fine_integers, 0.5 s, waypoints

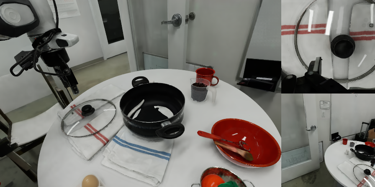R 445 157 161, -1 -1 -100, 0 100 -1, 87. Camera 335 -374 418, 54 63 -55, 70 -70 -12
44464,15660,16107,-7,-31321,81,8749

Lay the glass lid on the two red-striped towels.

done
